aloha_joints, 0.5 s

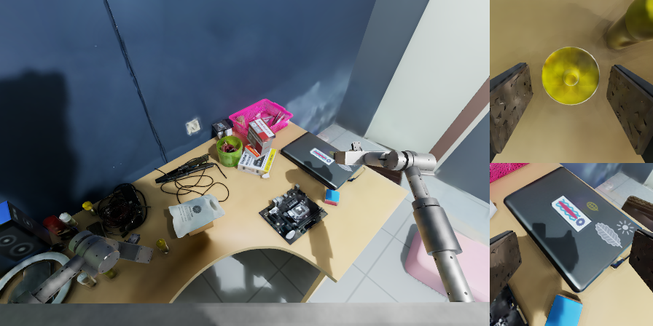R joints 113 -102 -67 -79 9 52 -6, 727 -397 216, 73 0 -68, 0 -100 0, 78. L joints 97 105 -71 -97 1 67 -19, 407 359 64, 29 -6 -95, -19 -98 0, 53. Torso joints 397. Base. Camera 83 -1 862, 69 0 -73, 0 -100 0
[1.694, 1.840, -1.232, -1.694, 0.024, 1.167, -0.335, 0.68, 1.976, -1.778, -1.165, -1.377, 0.161, 0.902, -0.099, 1.00, 0.397, 0.000, 0.000, 0.000]

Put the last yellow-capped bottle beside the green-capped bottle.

[1.694, 1.831, -1.232, -1.810, 0.015, 1.275, -0.335, 0.69, 1.976, -1.778, -1.165, -1.377, 0.161, 0.902, -0.099, 1.00, 0.397, 0.000, 0.000, -0.001]
